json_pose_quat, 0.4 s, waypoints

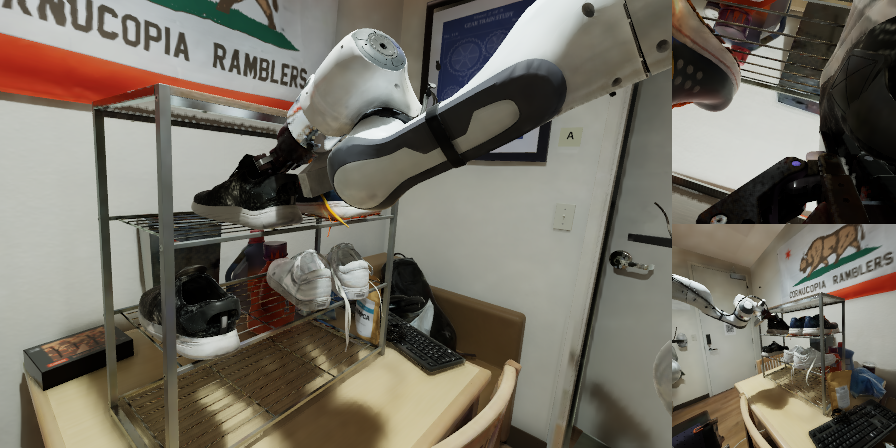R 713 58 519, 84 -24 -48, 12 96 -27, 7. Camera 191 497 541, 62 -77 -16, -77 -63 6
{"arm": {"position": [0.713, 0.058, 0.519], "rotation": [0.488, -0.012, 0.860, -0.148], "gripper": 0.007}}

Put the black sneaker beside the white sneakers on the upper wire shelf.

{"arm": {"position": [0.712, 0.056, 0.520], "rotation": [0.483, -0.010, 0.864, -0.144], "gripper": 0.024}}
